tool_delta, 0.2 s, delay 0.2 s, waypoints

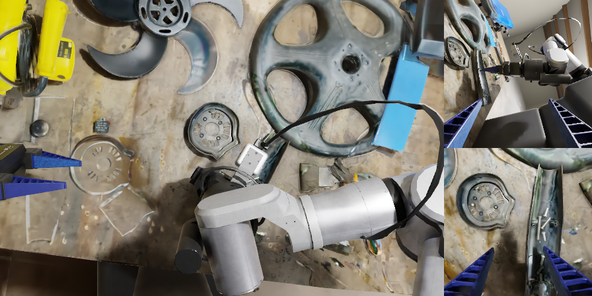R 131 771 -43, 18 94 29, 86 -1 -51, 77. L -145 636 -21, 100 -1 -1, -1 -96 -29, 103. Camera 861, 16 99 3, 99 -16 0

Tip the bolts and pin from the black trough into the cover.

R487529493498500506516 L500500500501500500501
